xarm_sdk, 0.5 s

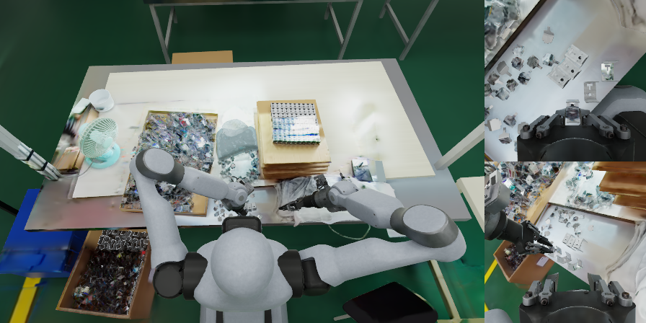R 312 -188 177, 16 63 -76, 50 -71 -49, 46. L 328 5 44, 6 -6 -100, -74 -68 0, 21. Camera -135 -1 1319, 52 -1 -86, -3 -100 -1
right.set_servo_cartesian([312.1, -188.0, 177.4, -146.8, -25.3, 19.4])
right.set_gripper_position(436)
left.set_servo_cartesian([328.0, 5.4, 43.6, -179.8, -5.1, -47.4])
left.set_gripper_position(198)

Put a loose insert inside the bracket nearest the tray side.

right.set_servo_cartesian([312.2, -188.1, 177.4, -146.8, -25.3, 19.3])
right.set_gripper_position(437)
left.set_servo_cartesian([327.8, 5.3, 28.2, -179.8, -5.1, -47.8])
left.set_gripper_position(323)
